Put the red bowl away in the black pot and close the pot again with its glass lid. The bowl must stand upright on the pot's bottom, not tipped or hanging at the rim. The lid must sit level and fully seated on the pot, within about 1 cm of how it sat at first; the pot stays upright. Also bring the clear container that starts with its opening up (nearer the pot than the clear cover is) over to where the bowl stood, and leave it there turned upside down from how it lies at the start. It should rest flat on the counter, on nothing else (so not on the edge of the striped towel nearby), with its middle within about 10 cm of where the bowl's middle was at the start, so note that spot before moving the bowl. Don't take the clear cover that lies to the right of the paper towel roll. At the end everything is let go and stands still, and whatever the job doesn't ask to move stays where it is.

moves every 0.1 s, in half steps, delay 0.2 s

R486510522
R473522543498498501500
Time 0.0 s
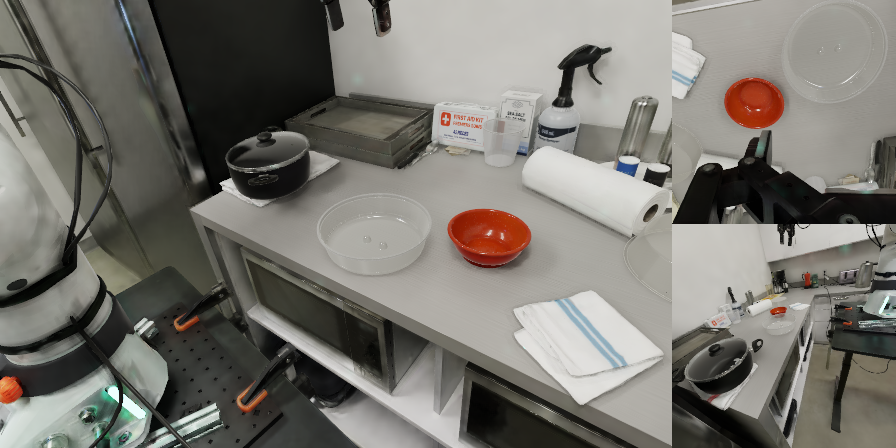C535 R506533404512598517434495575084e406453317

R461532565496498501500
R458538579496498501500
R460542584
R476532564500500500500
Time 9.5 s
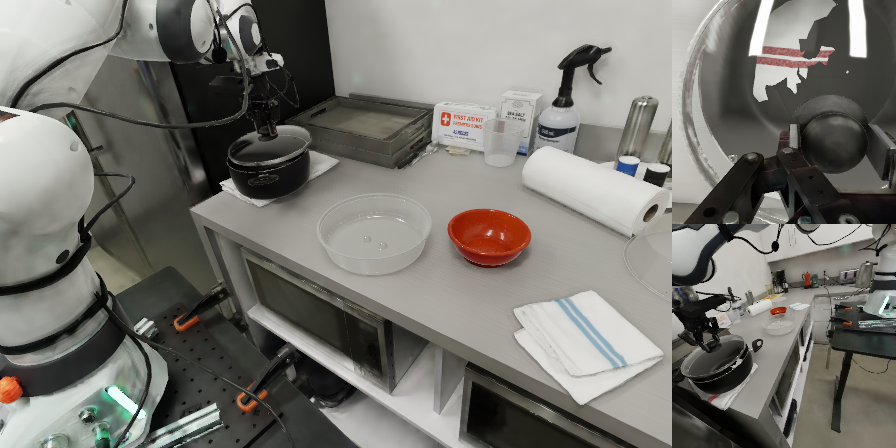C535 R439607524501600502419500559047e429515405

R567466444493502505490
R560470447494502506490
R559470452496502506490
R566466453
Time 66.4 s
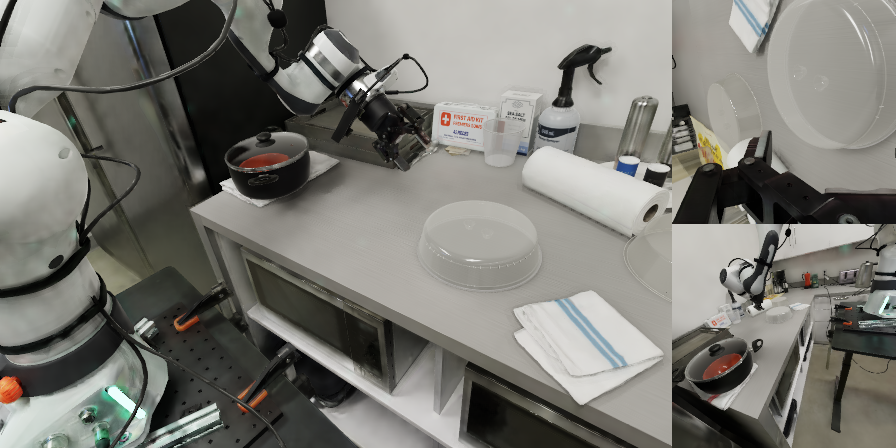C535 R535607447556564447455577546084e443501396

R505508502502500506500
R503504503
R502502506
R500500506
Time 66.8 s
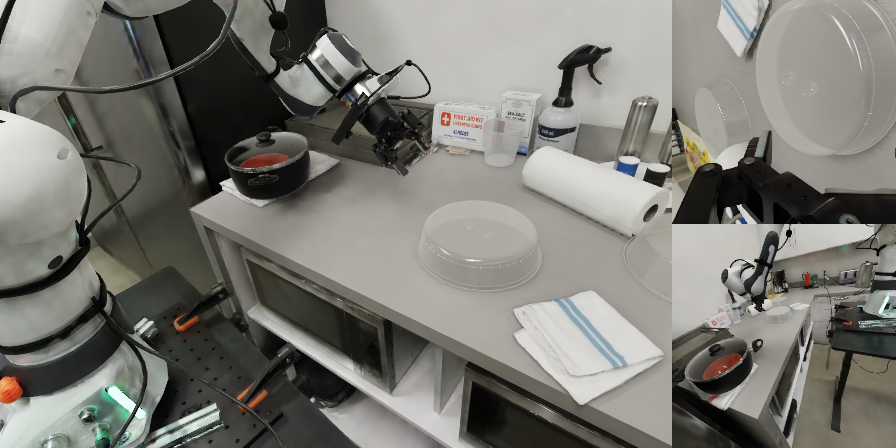C535 R534609447553567448452575547084e444501395

R502498506
R503498503
hold
hold
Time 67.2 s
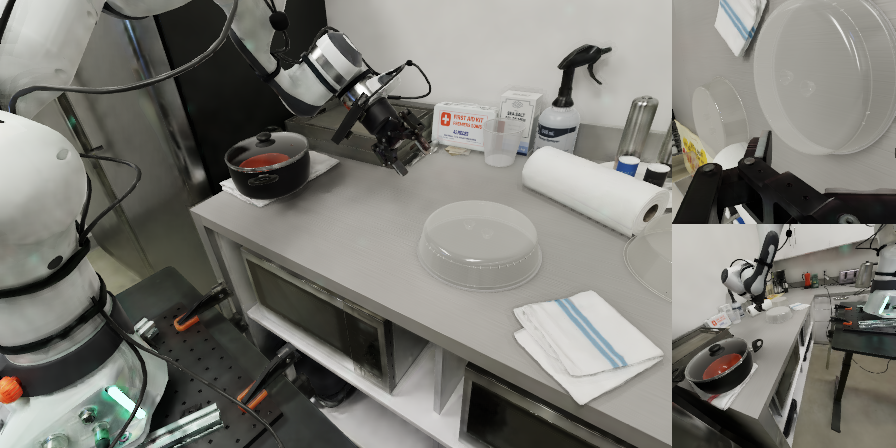C535 R534609447553567448452574547084e444501395

hold
hold
hold
hold
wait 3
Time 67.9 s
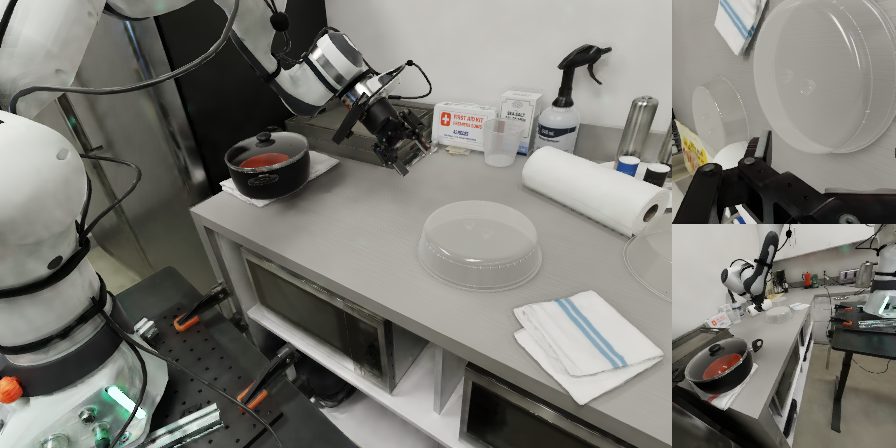C535 R534609447553567448452574547084e444501395

hold
hold
hold
hold
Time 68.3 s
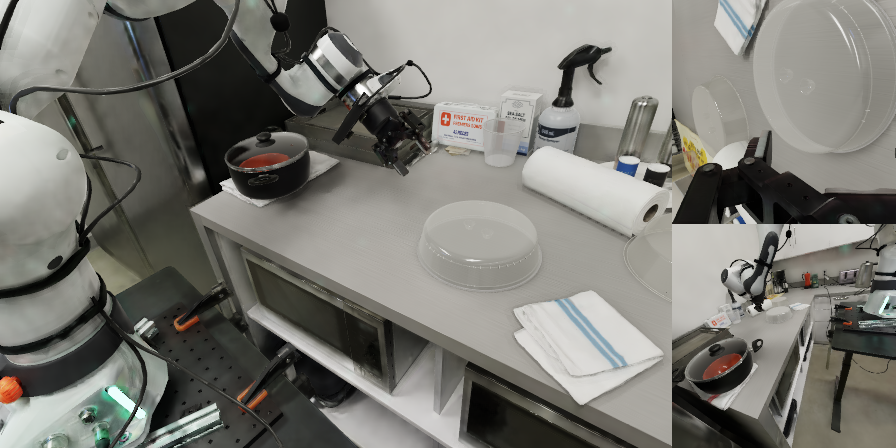C535 R534609447553567448452574547084e444502395

hold
hold
hold
hold
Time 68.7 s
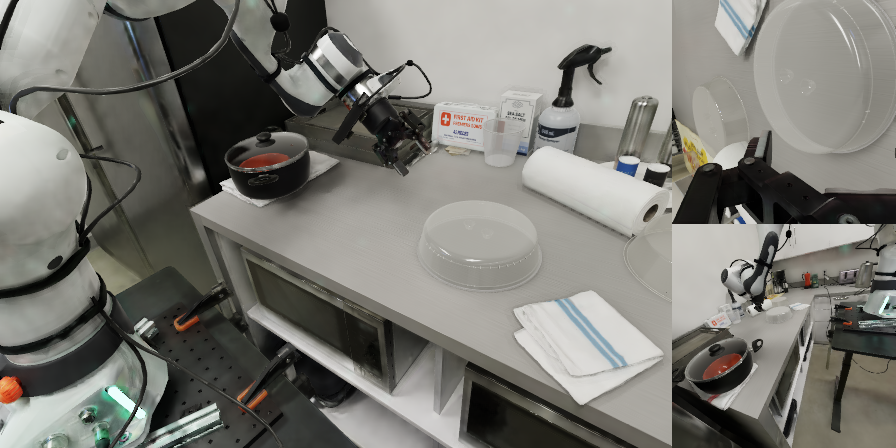C535 R534609447553567448452574547084e444502395

done
